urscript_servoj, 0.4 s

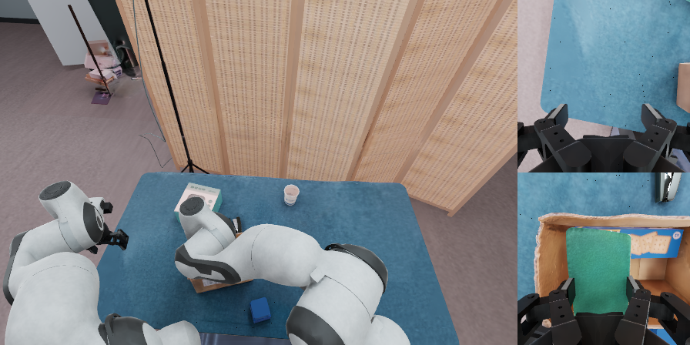R joints 38 11 15 -121 -3 132 -9, 347 201 179, 0 0 -100, 32 -95 0, 55. L joints 34 -26 6 -147 3 121 -21, 300 507 277, 0 0 -100, 23 -97 0, 85. Camera -48 -10 1129, 65 4 -76, 8 -100 1
servoj([0.6604, 0.2006, 0.2607, -2.1180, -0.0602, 2.3116, -0.1521]) # right
rq_move(90) # right
servoj([0.5906, -0.4552, 0.1083, -2.5658, 0.0596, 2.1086, -0.3607]) # left
rq_move(1) # left

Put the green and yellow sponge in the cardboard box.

servoj([0.6749, 0.3333, 0.2467, -2.1391, -0.1254, 2.4578, -0.0837]) # right
rq_move(192) # right
